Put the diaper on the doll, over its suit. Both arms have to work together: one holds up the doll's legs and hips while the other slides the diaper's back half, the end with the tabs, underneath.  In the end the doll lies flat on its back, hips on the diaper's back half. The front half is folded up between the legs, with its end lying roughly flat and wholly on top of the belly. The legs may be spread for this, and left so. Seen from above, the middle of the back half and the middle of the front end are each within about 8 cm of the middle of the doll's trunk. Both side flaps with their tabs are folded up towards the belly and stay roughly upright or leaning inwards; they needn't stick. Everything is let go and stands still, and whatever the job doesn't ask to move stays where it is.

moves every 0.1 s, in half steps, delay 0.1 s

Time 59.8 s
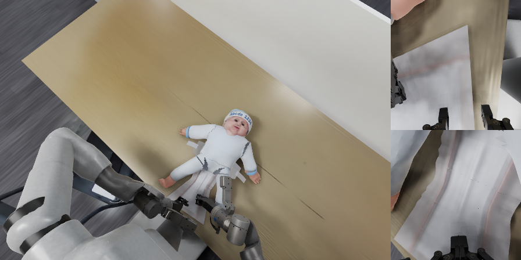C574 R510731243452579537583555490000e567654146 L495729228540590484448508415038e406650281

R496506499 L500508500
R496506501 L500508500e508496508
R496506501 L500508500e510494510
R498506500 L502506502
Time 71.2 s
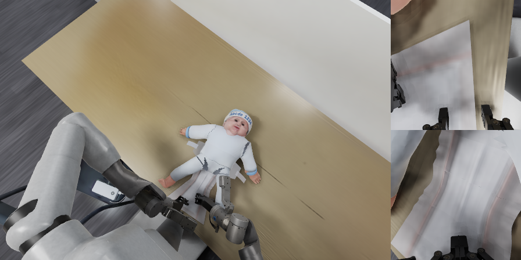C574 R509734244451578538582556490000e566655147 L496733228540590485448509415038e417644291

R503508495
R503508495
R503508495
R503506495
R503506495
R503508495
R503508495
R503506495
R503506495
R503508495
R503506495
R503506495
R503508495 L503500503
R503506495 L505500507
R503506495 L504500509
R503508495 L505500507
R503506495 L505500507
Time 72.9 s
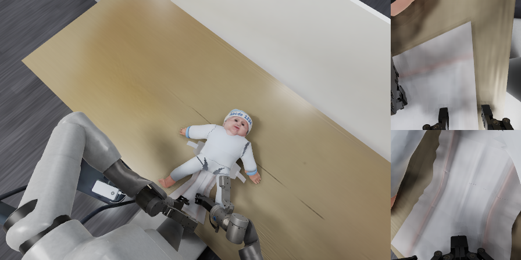C574 R509734244451578538582556490000e566655147 L496733229540590484447509415038e418644291

R503506495 L504500509
R503508495 L506500510
R503506495 L506498510
R503506495 L506498510
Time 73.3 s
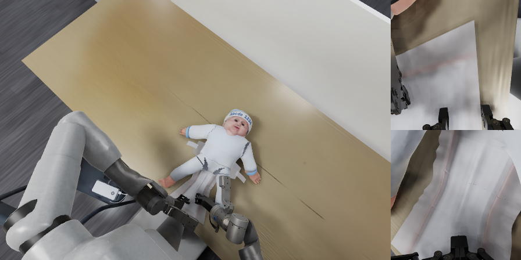C574 R509734244451578538582556490000e566655147 L497733230540590484447508416038e418643291

R503508495 L508498512
R503508495 L509500514
R503506495 L509500514
R503506495 L507498514
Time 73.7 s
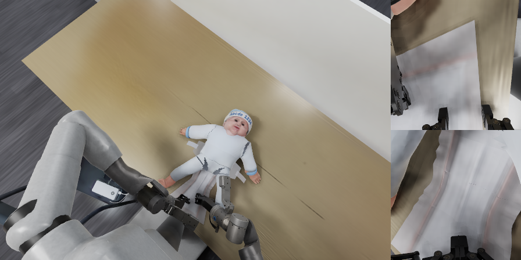C574 R509734244451578538582556490000e566655147 L497733230539590483447507416039e418643292

R503508495 L507498514
R503508495 L507498514
R503506495 L508498512
R503506495 L508498512
R503508495 L508498512
R501508494 L508498510
R502508492 L507498508
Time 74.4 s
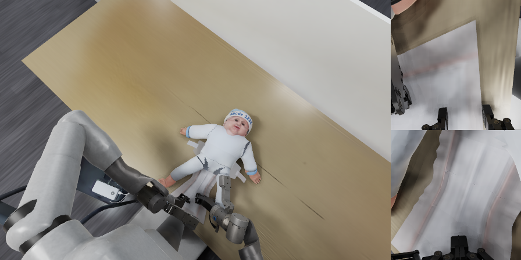C574 R509734244451578538582556490000e566655147 L497733231539591483447507415040e418643292

R502508492 L505500505
R502508492 L505500505
R502508492 L505500505
R502508492 L505498505
R502508490 L505498505
R502508490 L503500503
R502508490 L503500503
R502508490 L503500503
R502508490 L503500503
R502508490 L503498503
R502508490 L503498503
R502508490 L505496505
R502508490 L507492508
R502508490 L507486508
R502508490 L507484506
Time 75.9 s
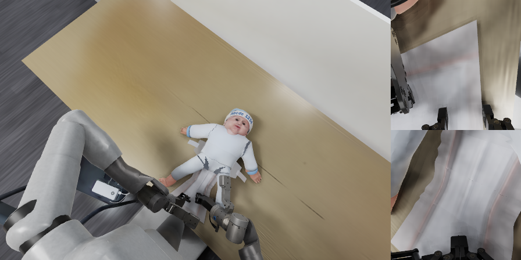C574 R509734244451578539582556490000e566655147 L497732232539591484447508415040e418642292

R502508490 L507478506
R502508490 L507472508
R502508490 L510470510
R500508490 L512470513
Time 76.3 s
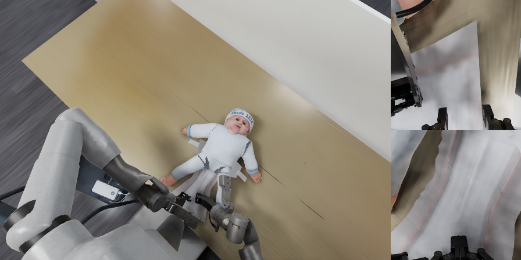C574 R509734244451578539582556490000e566655147 L498727233539590484447508415040e417640293

R500508490 L510478512
R502508490 L509480514
R502508490 L510478519
R500508490 L511482517
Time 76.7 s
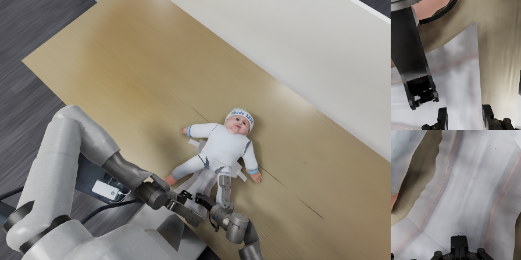C574 R509734244451578539582556490000e566655147 L500722235540590484447508415040e417638294

R500508490 L506490511
R502508490 L504496509e508486508
R502508490 L502498509e510486510
R500508490 L500500508
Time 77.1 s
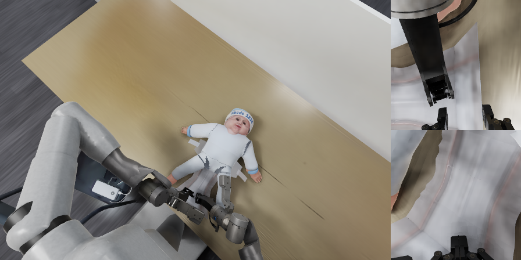C574 R509734244451578539582556490000e566655147 L502720237540590484448508415040e417636296

R500508490 L501500506
R502508490 L501500506
R502508490 L501500506
R500508490 L499502506
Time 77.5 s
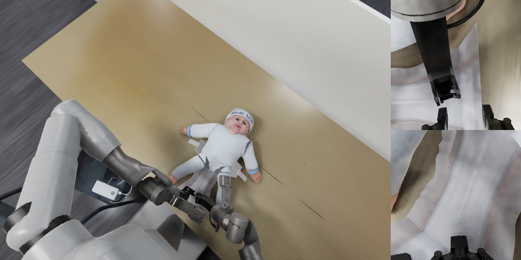C574 R509734244451578539582556490000e566655147 L503719239541590484448509415040e418634296

R500508490 L497502505
R502508490 L494504501
R502508490 L490506498
R500508490 L489508495
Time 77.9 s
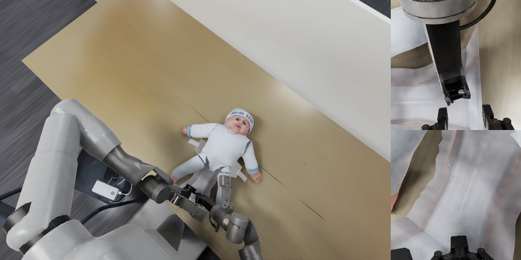C574 R509734244451578538582556490000e566655147 L504719240542590485448510415040e418634297

R500508490 L489508495
R502508490 L489508494
R502508490 L487508493
R500508490 L487508493
R500508490 L489508494
R502508490 L489508494
R502508490 L487508493
R500508490 L487508493
R500508490 L489508494
R502508490 L489508494
R502508490 L488496497
R500508490 L488486499
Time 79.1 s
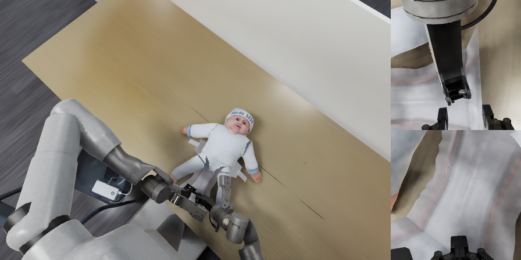C574 R509734244451578538582556490000e566655147 L504718241542590486448511415040e418633297

R500508490 L487486493
R502508490 L485492495497502505483
R502506490 L478498506496502509483
R500506490 L479500512495502511489
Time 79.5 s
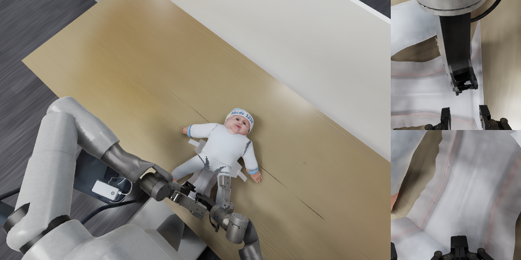C574 R509734244451578538582556490000e566655147 L503716244539591486448510415025e417631298

R500508490 L480500516497500512500e504474511
R502508490 L480500516498500510500e504474511
R502508490 L483502504498502508500
R502508490 L481510502498502508486
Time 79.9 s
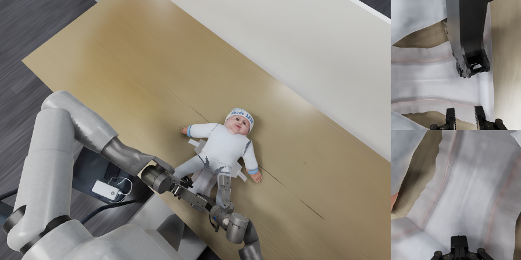C574 R509734244451578538582556490000e566655147 L501715249535593487448508415023e417627299

R502508490 L479516504496502509486
R502508490 L477518509496502509492
R502508490 L477518511498500508500
R502508490 L479516504496500507500
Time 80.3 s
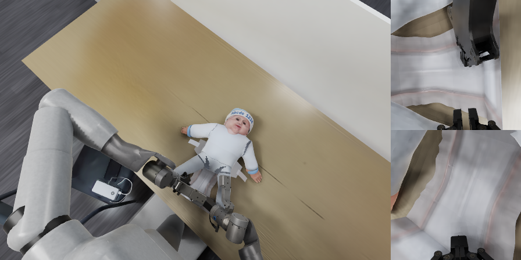C574 R509734244451578538582556490000e566655147 L499718253532594488448506415008e417625300

R502508490 L480522496495502505492e505490505
R502508490 L482528496497502503492e505494503
R502508490 L480532498
R502508490 L483530494
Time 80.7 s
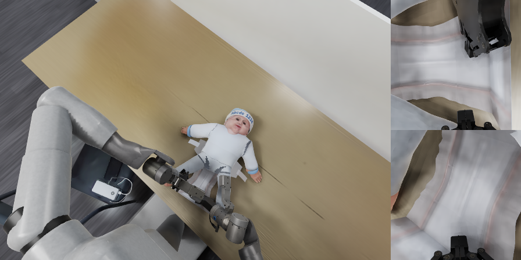C574 R509734244451578538582556490000e566655147 L498722256531594488448506415000e417624300

R502508490 L479532491495502505500
R502508490 L480522488495502505500
R502508490 L477516495495502503500
R502508490 L475512503
